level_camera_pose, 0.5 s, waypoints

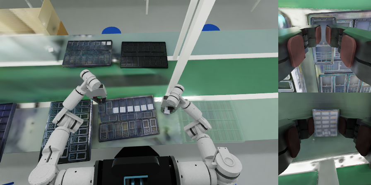R 268 1278 456, 0 100 1, -99 0 16, 62. L -329 1223 524, 0 100 1, 100 0 5, 32. Camera 1288, 1 89 45, 100 -1 0
R567819364500600501401500516062 L418806381500600501600500505032

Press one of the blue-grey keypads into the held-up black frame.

R567818364500600501401500517062 L418806381500600501600500505062
